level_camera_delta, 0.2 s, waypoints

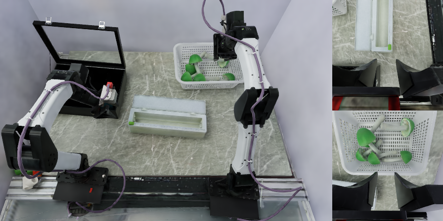R 256 719 683, -4 82 56, 100 2 5, 42. L -184 757 432, 80 60 -1, -7 9 -99, 49. Camera 939, 2 87 50, 100 -2 0

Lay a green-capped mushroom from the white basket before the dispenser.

R493496515505501499499 L498499489497503493499
